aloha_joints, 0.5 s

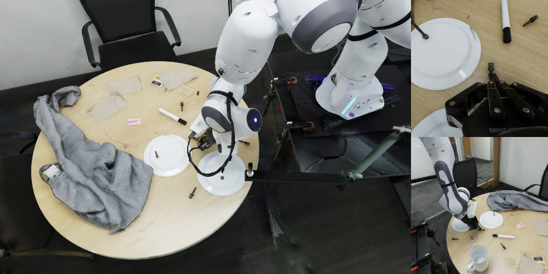R joints 21 56 -15 -119 -133 157 6, 480 -30 18, 44 -38 -81, -65 -76 1, 5. Camera 546 524 925, -9 -53 -85, -99 16 0
[0.361, 0.977, -0.262, -2.084, -2.324, 2.741, 0.109, 0.05]

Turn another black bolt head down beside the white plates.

[0.374, 0.806, -0.289, -2.210, -2.289, 2.755, 0.125, 0.00]
